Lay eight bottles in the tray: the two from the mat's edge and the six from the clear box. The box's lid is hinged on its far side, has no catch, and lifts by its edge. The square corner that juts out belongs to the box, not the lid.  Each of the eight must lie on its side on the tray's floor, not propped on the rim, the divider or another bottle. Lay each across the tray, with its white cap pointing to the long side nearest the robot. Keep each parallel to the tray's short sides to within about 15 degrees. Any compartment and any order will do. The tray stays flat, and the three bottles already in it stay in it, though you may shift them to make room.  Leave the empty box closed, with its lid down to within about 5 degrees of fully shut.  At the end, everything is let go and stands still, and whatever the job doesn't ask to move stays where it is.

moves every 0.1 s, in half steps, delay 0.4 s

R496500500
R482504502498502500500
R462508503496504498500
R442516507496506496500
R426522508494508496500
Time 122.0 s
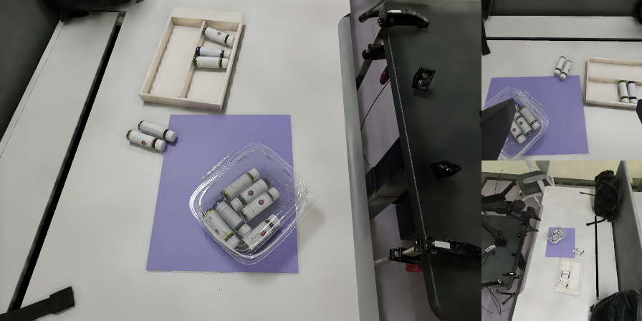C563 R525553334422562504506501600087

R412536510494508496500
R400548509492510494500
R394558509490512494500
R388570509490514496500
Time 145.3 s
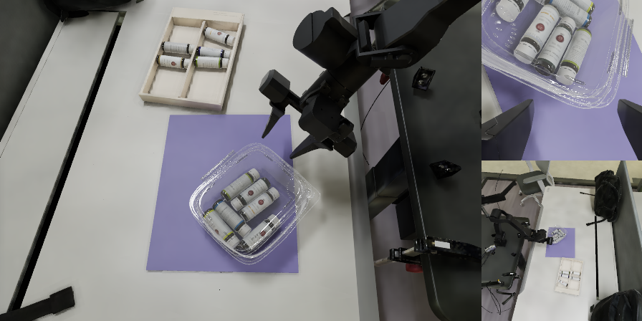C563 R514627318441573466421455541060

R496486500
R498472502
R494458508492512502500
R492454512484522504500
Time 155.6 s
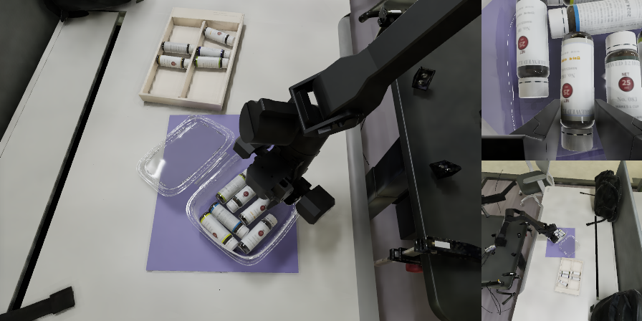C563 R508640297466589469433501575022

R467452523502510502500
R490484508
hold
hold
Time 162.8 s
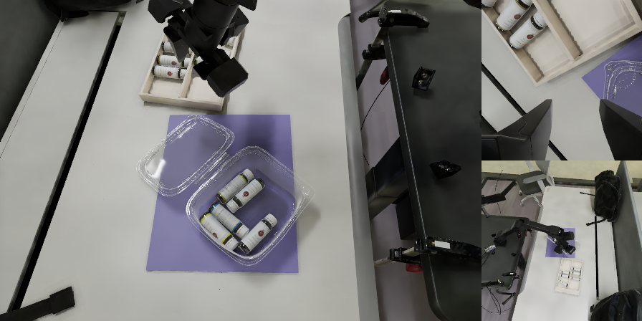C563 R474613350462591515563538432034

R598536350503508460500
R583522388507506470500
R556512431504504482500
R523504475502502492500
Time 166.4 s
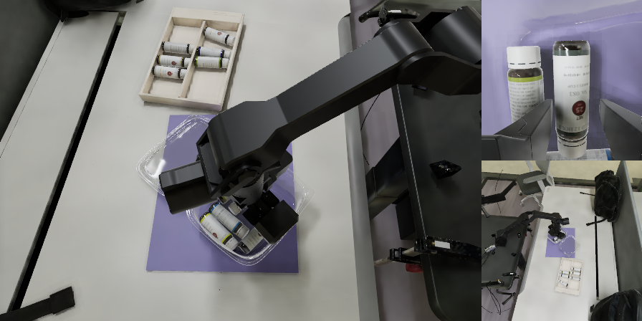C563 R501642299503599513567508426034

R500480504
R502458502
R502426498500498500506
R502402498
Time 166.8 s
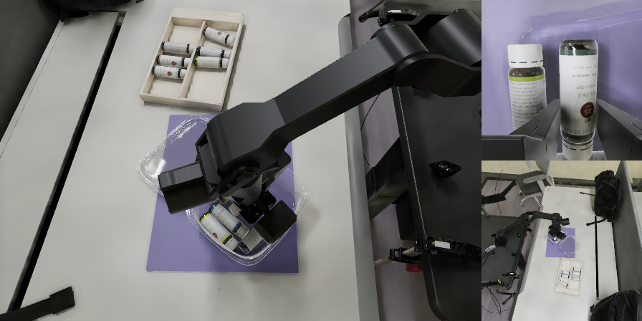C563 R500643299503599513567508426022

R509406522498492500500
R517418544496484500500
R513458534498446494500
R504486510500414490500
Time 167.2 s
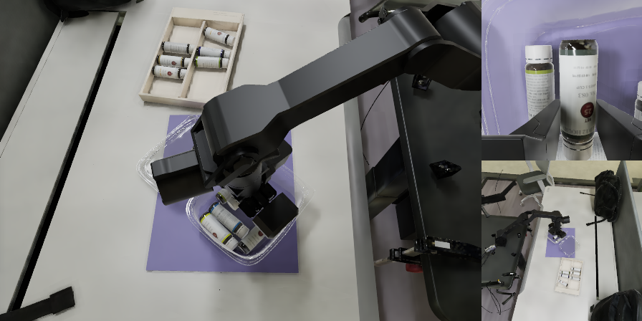C563 R500633300503599513567508426022

R500500498500398486500
R500502502500400486500
R498498502500400488500
R500500498500398488500
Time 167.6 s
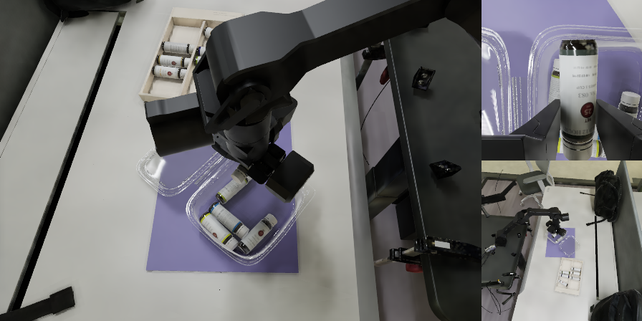C563 R502619306502599512583505445022

R500500500500398488500
R500500500500400488500
R498498500500400488500
R498498498500398488500
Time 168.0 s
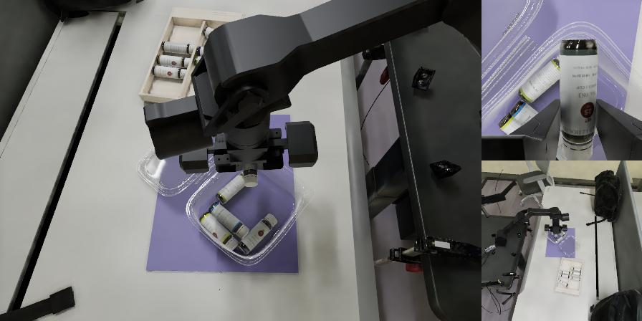C563 R502619305503599512599495513022

R498498498500398488500
R500500502500400488500
R500500500500440494500
R500500502500480498500
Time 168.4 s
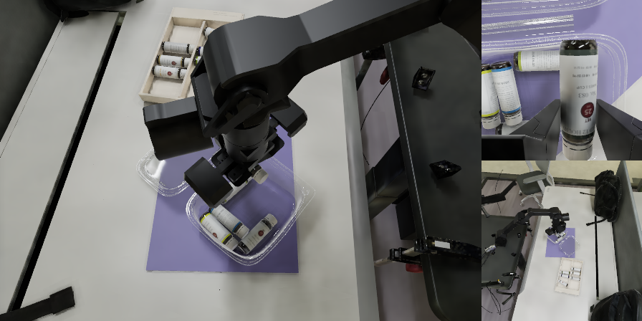C563 R502619305503599512566489574022

hold
hold
hold
hold
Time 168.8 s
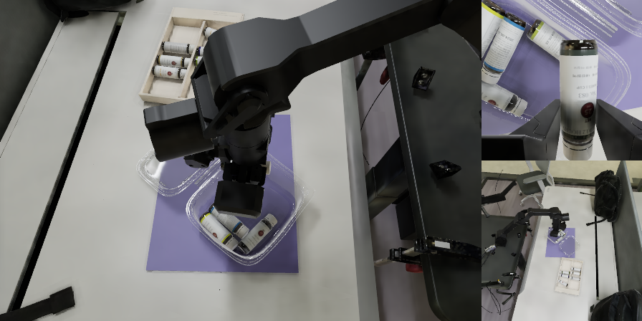C563 R502620305503599512517487598022

R498502514
R491512552496500500500
R485524606492500502500
R486534650490500506500
R500538676492500508500
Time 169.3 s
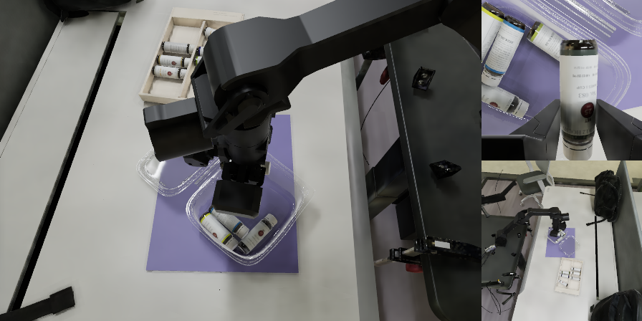C563 R502620305503599512518488597022

R517538684492500510500
R533536679494500512500
R544534657496500512500
R543526619498498510500
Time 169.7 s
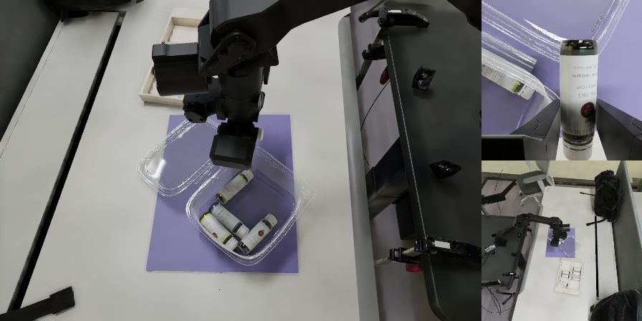C563 R499625328501600507519493598022

R530514571500498506500
R513504526
hold
hold
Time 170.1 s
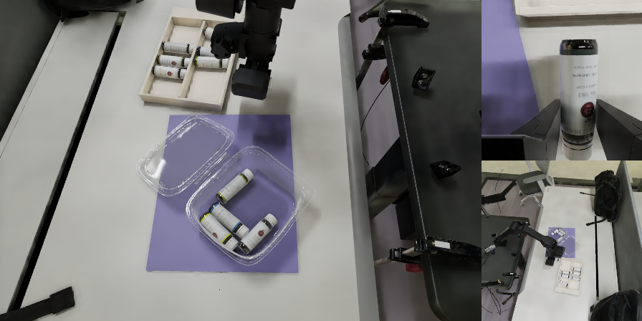C563 R506632362493600502520499598022

hold
hold
hold
R500512500
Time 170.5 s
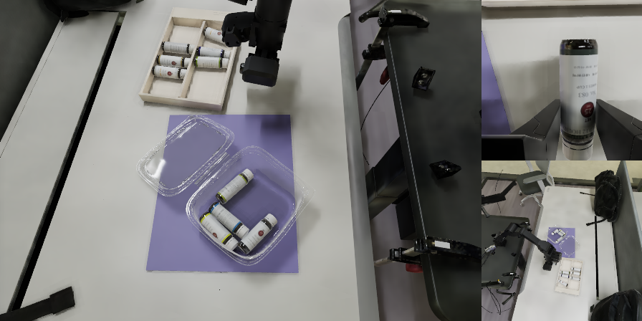C563 R509633368491600502519500598022

R498524498500502500500
R500530498
R502534498498502498500
R500522500
R498522498
R500526500
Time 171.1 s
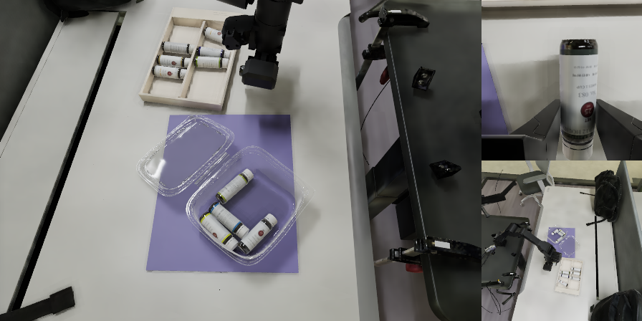C563 R509636368491600502519500598022

R502520500
R500512498
R498508500
R498506502500500500514
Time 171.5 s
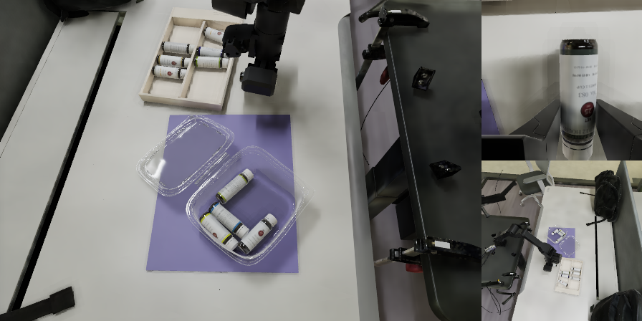C563 R509640367491600502520500598022

R500506498500500500512
R500498500500500500508
R502492500
R500456498
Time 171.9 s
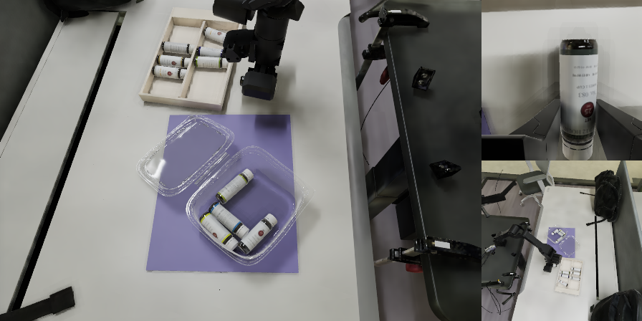C563 R509643367491600502520500598024

R500424500
R510430498504500516500
R522454495507500532500
R516482496505500524500
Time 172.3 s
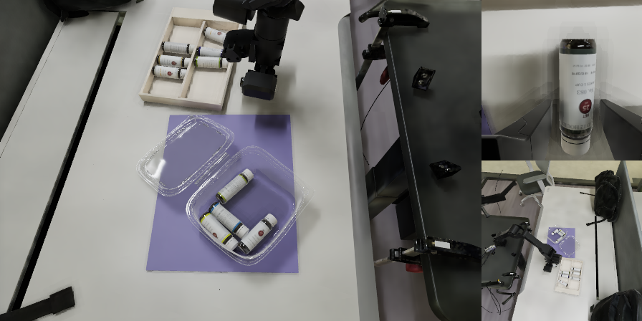C563 R509642367491600501520500598034

R504494500502500508500
hold
hold
hold
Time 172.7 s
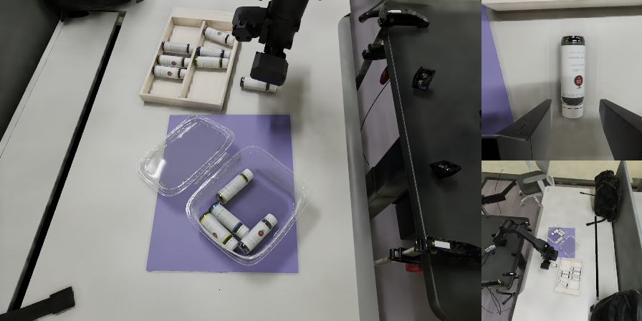C563 R511630367479598504521500598034

R498502500
R494506502502500508500
R492512502504500518500
R490512504505498526500
R490508504505498530500
R494506504507498530500
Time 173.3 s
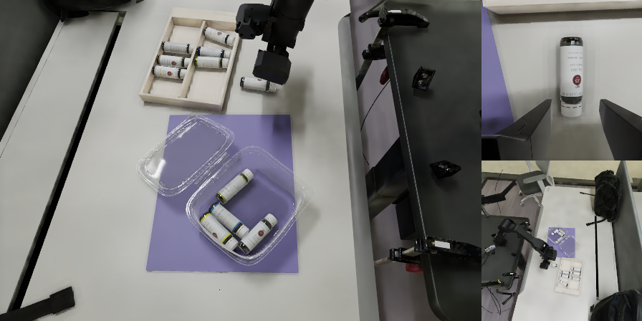C563 R511629367477597505521500598034

R496504502507498530500
R500498500505498528500
R502496498505500522500
R502496500504500514500
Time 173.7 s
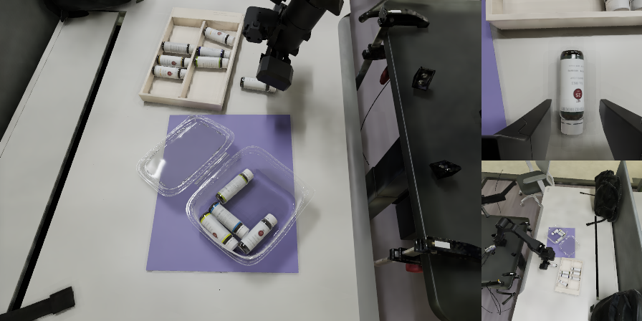C563 R509632368460591508520501598034

hold
hold
hold
hold
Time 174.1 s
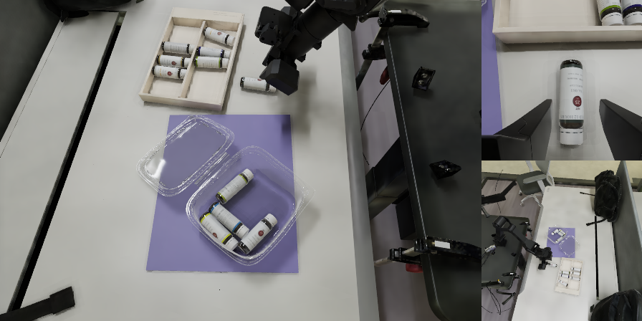C563 R509632367445583510519500598034

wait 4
R498510500
R494520498500504502500
R492528502
R490530504
R492518504
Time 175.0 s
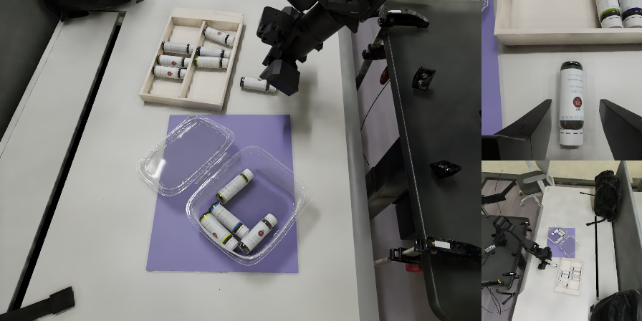C563 R509632368443582511519500598034

R498518500
R500524502
R500532500
R502522500
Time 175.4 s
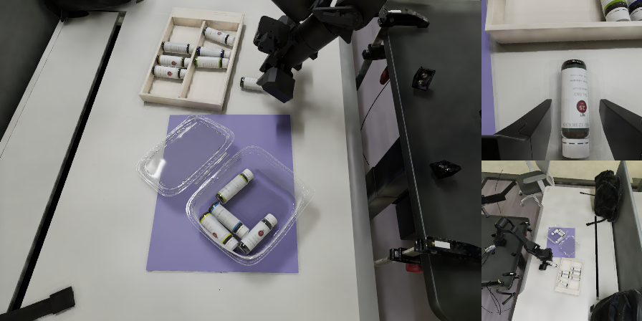C563 R508637367443581512520500598034

R502514500
R502516502
R500512500500500500484
R502508500500500500484
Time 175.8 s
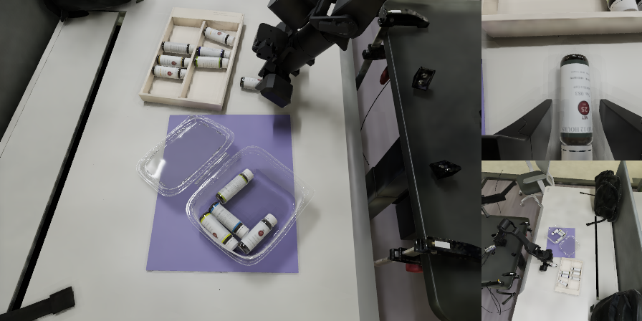C563 R507641368443581512520500598034

R502504500500500500495
R502504498
R502482498
R502462498
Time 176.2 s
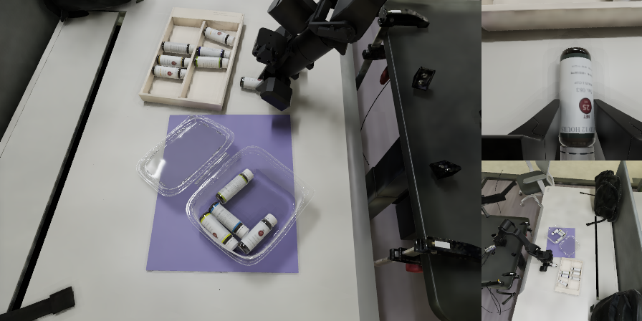C563 R507643368443581512520500598022

R500446502500500498506
R500444502
R468440505
R436440504502500500500
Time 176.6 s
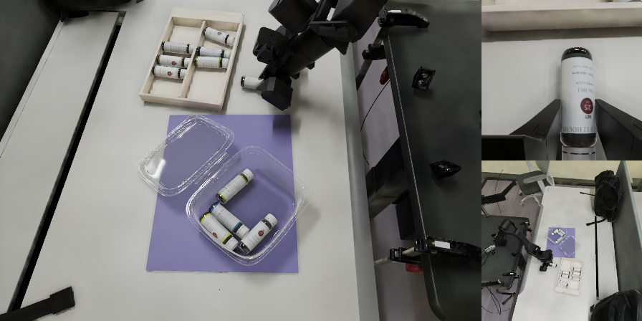C563 R508641367443581512520500598022

R420434508504500502500
R422436508
R420438506502498500500
R420436508502500500500
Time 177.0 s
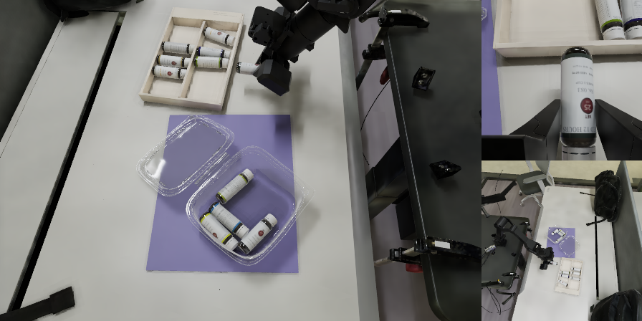C563 R503630368443582511520500598022

R422440508504500498500
R422436506
R454462505
R486486504
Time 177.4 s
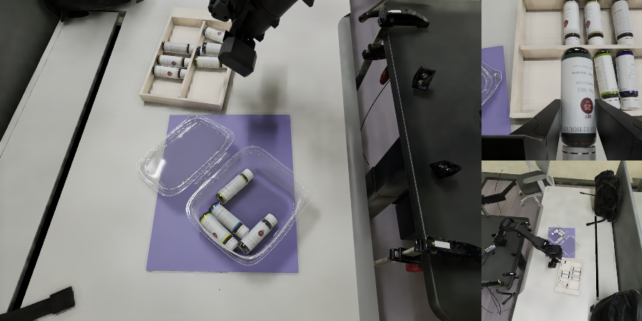C563 R487618369443581512519499598022

R502504504
hold
hold
hold
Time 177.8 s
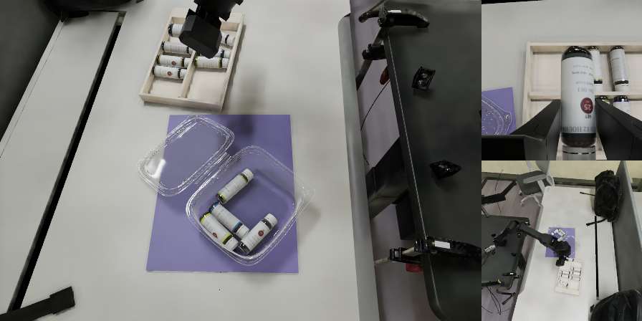C563 R475609370444581514519497598022

R488506502
R462528499
R434558498502500500500
R420578494504498502500
R422590492
